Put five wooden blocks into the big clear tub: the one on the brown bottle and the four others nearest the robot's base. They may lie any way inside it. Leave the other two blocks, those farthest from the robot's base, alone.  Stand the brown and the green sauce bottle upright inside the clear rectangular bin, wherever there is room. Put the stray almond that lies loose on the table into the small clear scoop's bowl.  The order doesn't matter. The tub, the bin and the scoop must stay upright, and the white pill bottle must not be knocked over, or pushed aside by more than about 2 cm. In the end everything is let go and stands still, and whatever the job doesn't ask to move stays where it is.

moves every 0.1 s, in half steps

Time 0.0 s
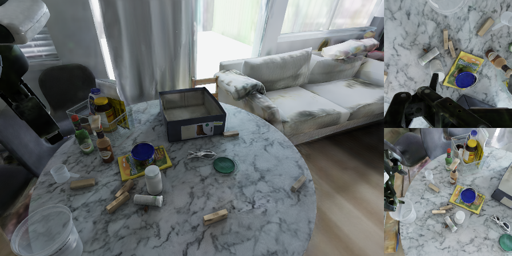C536 R433558325497596528426479564088e331494244

R489506520500500500472
R478514540500498500472
R459526581496494499475
R445536615494490499485
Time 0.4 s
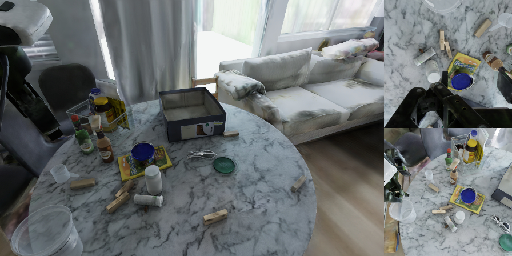C536 R429560330496596526425480562063e333494245

R433546641490484498494
R428552654486478497500
R427554658486474497500
R427554658484472498500
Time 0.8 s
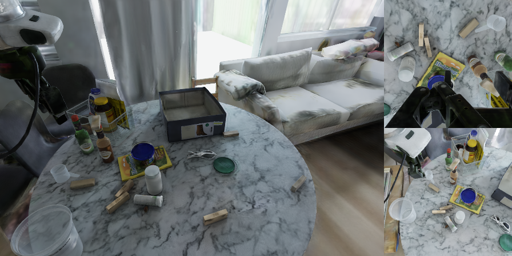C536 R417568352496598519416486553060e340489251

R429554658484472498500
R432550661484472496500
R435548666484472496500
R435550668484470496500
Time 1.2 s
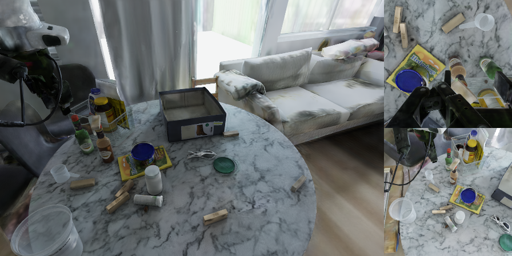C536 R405577373497599510408493539060e349484265

R434552670485470494500
R436554672485470494500
R440554665487476493500
R447554660487480493500
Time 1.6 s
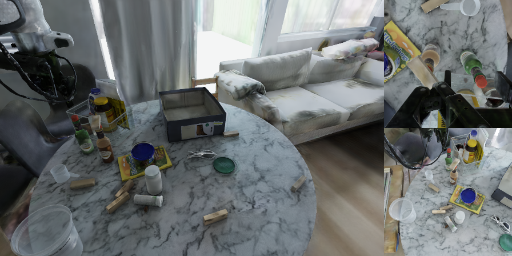C536 R393585396498600503403497525060e357482285

R461550633491488494500
R473542611495494495500
R491526574
R502508544
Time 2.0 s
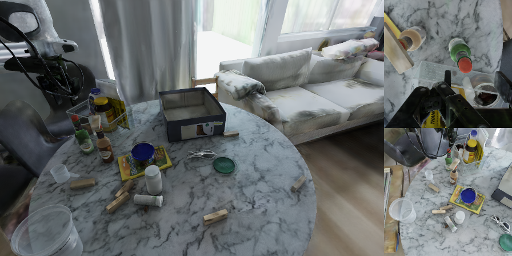C536 R387592410499600500402499520060e362484300

R507496524
R507488514
R508488510
R506490508
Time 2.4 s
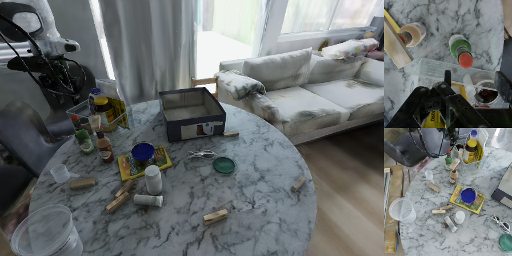C536 R388592412499600500402499521060e363484302

R505492505
R502496502
hold
hold
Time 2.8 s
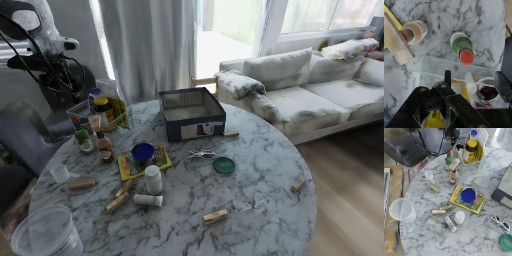C536 R388591412501600501402501521060e363484302

hold
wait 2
R498522500
R496540499
R496570499
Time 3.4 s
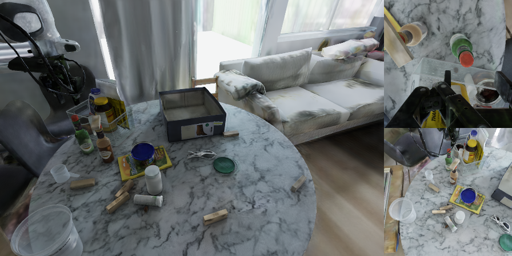C536 R388594412500600499402500521060e363485303

R498592502
R498596500
R500588500
R498566498
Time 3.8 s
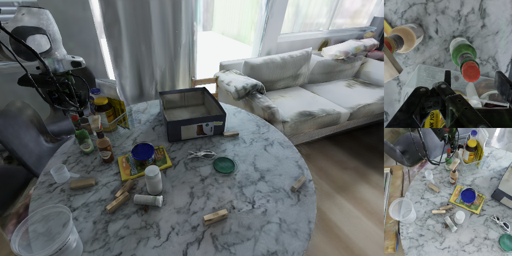C536 R387606412500600498402500521060e365487308

R498548498
R499530494
R500522492
R500514492
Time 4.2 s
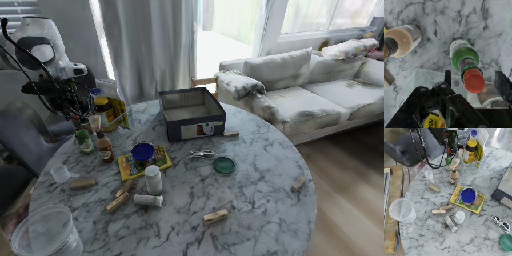C536 R387612412500600498402500521060e366488311

R499508494
R501504496
R501504496
R501504496504500499460
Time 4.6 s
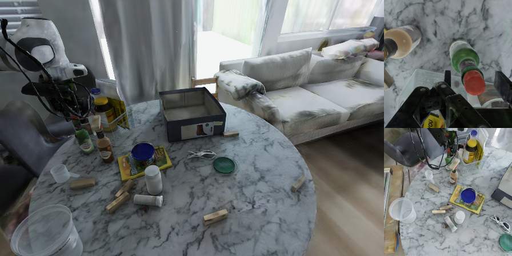C536 R387612412500600498402500521058e366488311

R501504496504500499460
R501502494502500500460
R501500494502500500460
R501496496502500500462
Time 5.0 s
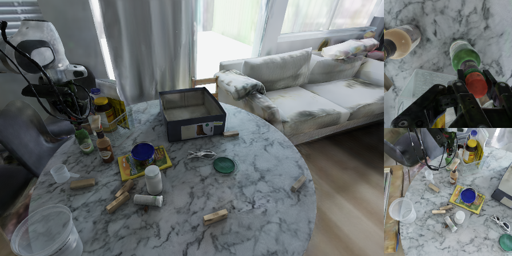C536 R387613412500600499402500521029e366488311

R501496496502500500471
R499496496500500500471
R501496496500500500472
R500496498
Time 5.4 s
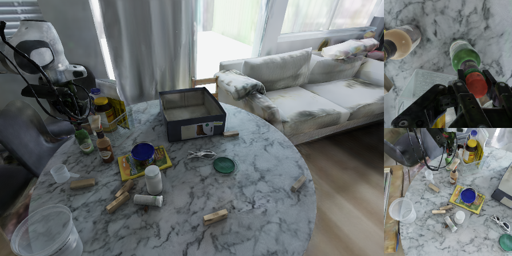C536 R387613411500600500402500521028e366488311

R500496498
R500496500
R500496500
R500496500
R500496500
R500496500
R500496500
R500496500
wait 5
R498482500
R498466500
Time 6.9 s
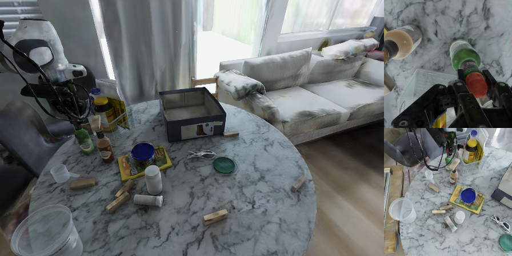C536 R387612411500600500402500521028e366487309

R498428502
R499394504
R500356508
R501332513
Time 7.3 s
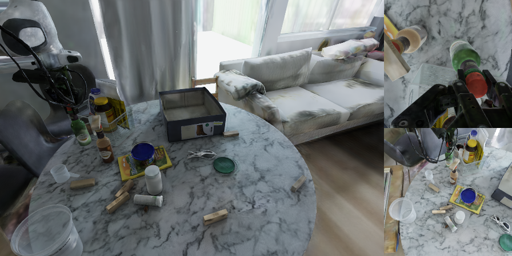C536 R388598411501600499402502522028e363485303

R506320518
R511318523
R521326536
R530334548
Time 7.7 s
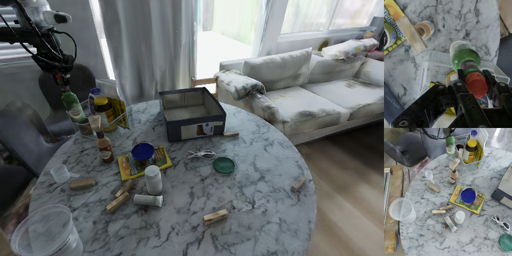C536 R390570412502600500402502522028e361483297

R546358568
R558380585499498506490
R574432605499498506490
R587476621497498505490
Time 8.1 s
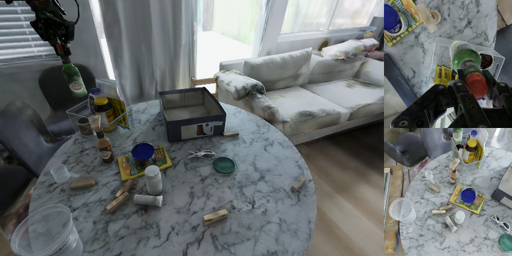C536 R397549419502600502402501522028e364485302

R597540631495498505490
R602584636495498503490
R593622622
R584640609
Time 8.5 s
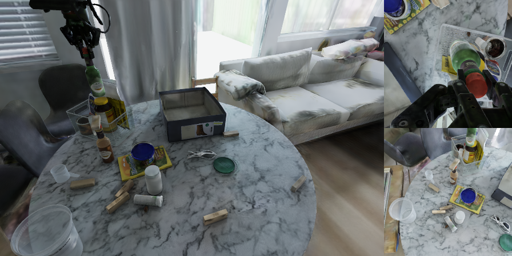C536 R408559432499600500402499522028e372492317

R562628586
R544606566
R530564546
R521532534
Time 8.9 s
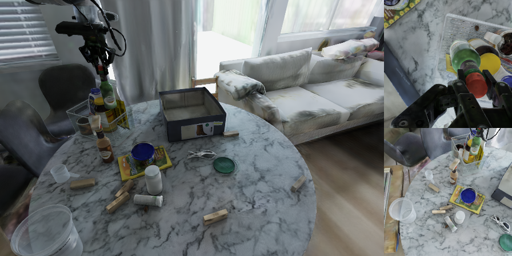C536 R413574439498600498402498522028e376498326

R518510527
R519504525
R517508522
R516510520
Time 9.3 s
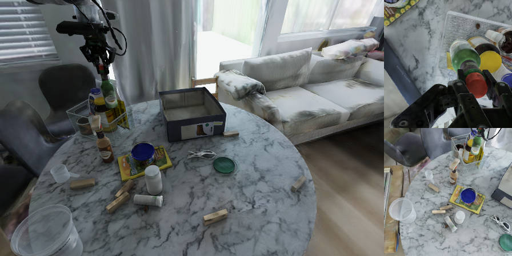C536 R414574440499600499402499521028e376498326

R514514520
R511514517
R506510512
R503504507
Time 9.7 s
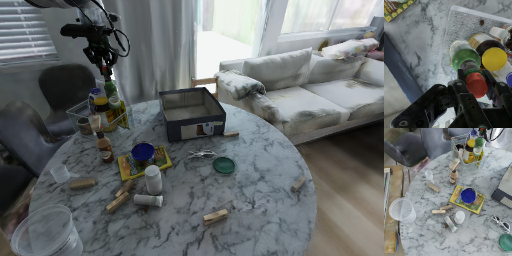C536 R415576442500600500402500521028e377499328

hold
R498494500
R497494497
R497498497
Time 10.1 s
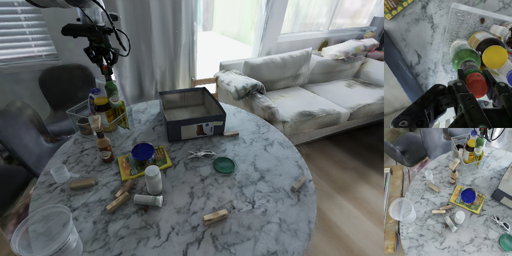C536 R416575443500600500402500521028e377500328

R497500495
R497500495
R497500493
R499500494
R499500494
R499500494
R497500493
R497500495
R497500495
R498524500
R499548504
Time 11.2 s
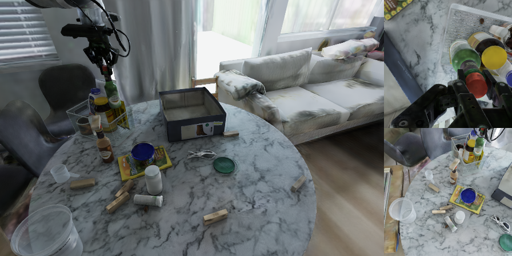C536 R415576442500600499402500520028e377500329

R499584504
R502612511
R503630513
R504636511
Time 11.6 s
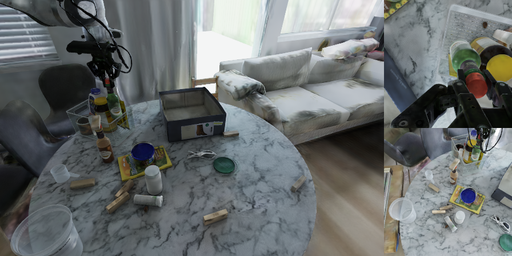C536 R415591442499600498402500520028e378502330

R504624511
R506608510
R506580508
R506558508
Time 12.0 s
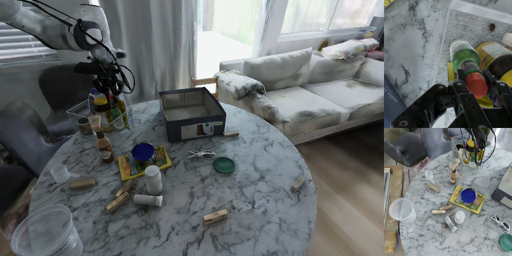C536 R414607442499600498402499519028e379505334

R507538506
R505528503
R507518504
R507512504
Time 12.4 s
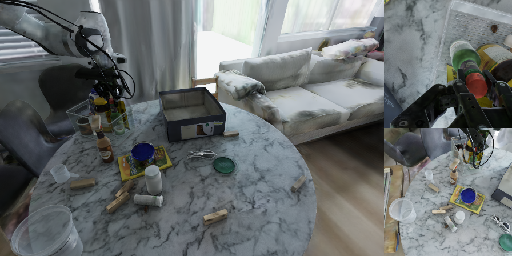C536 R414611441499600498402499519028e380506334

R509506506
R509504506
R509504506
R509504506
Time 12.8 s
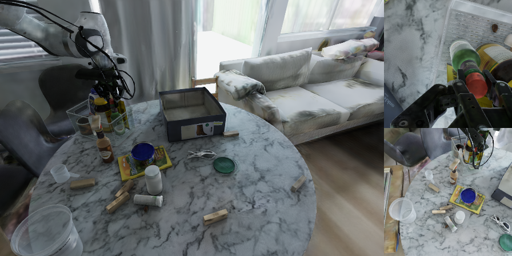C536 R414611442499600499402499519028e380506334

R509504504502504498522
R505504503500504498522
R503502503500502500522
R500502502500502500514
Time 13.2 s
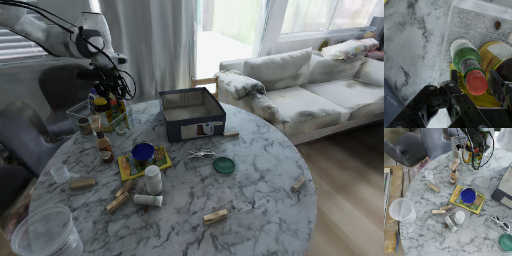C536 R415612442500600500402500521047e380506334

R498502502500500500506
hold
R496502499
R498502500
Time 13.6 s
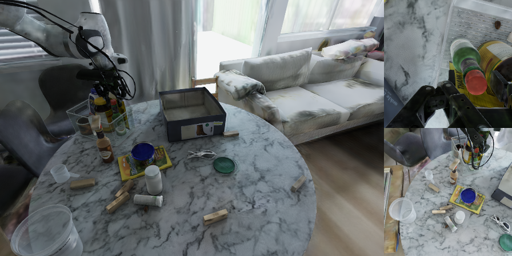C536 R415612442500600500402500521050e380506334

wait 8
R498476500
R498450500
R504422491
R511400480
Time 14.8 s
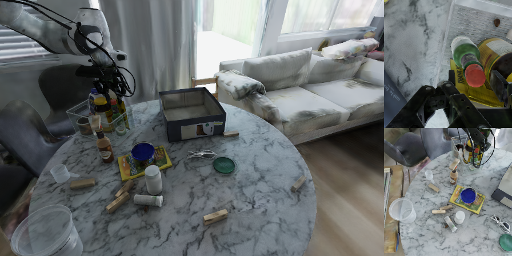C536 R416607443501600501402501521050e379504333

R536416441500506502500
R560438407500508502500
R584474367503518503494
R596498341508526502494
